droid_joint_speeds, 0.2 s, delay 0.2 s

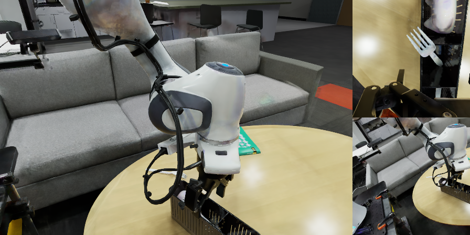R joints 8 54 -17 -99 25 148 46, 630 -92 139, -3 -1 -100, 95 32 -3, 89. Camera 391 -423 601, 37 80 -48, 91 -42 0

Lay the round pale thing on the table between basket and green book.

[0.02, 0.01, -0.02, 0.00, 0.03, -0.01, -0.02, 0.00]
